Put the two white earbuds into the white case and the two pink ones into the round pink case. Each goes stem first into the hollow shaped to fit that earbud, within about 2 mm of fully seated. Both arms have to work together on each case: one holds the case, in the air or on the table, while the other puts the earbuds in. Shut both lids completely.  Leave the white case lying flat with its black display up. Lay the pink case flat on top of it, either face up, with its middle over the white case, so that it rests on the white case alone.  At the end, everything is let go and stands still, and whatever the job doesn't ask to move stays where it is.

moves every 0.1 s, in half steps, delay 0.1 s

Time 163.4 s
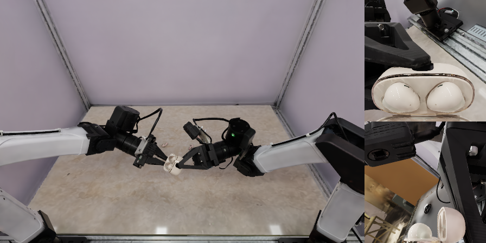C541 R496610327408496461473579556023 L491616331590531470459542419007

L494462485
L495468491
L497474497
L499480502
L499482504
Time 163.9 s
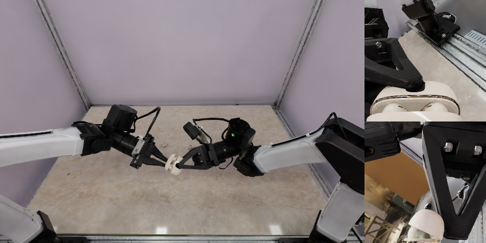C541 R496611327408496461473579555023 L490613329590531470459542419007

L500482506
L500482506
L500482506
L499488504
L501494502
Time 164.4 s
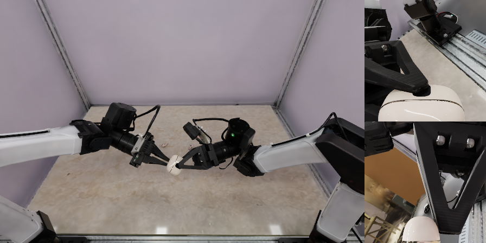C541 R496611327408497461474579555023 L490612329590532471460542418007

L501496502
hold
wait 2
R501504502498500499490 L486506510
R501508502 L470512519501500502500
R505538503488504493490 L463526525498498509540
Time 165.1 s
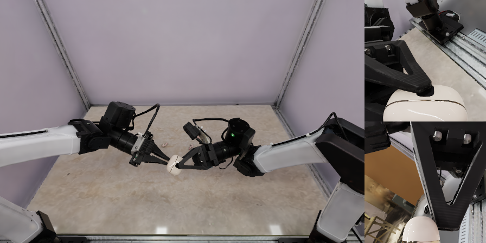C541 R496611327408497461474579555023 L490611330591532472460542418007

R508568506480508489490 L461536524496496516540
R508570506478508490490 L470534513496498514540
R492578517475510486490 L477544507497498520525
R479572523474510489490 L480554510496496524519
R470574525474512489490 L480562516497492528508
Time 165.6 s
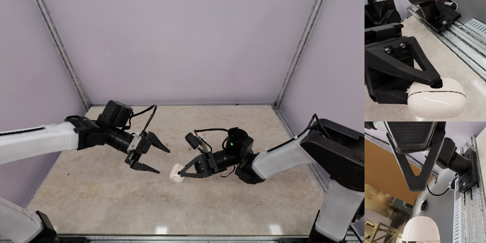C541 R498623327406500465483587547023 L485614332589538474460538417066

R474558520479508491490 L484556517498494523500
R472552525481508491490 L484564517499492525500
R466546528483508490490 L486568516499492525500
R456556535482510488490 L486570516501492527500
R461546530485506490490 L487564514500494523500
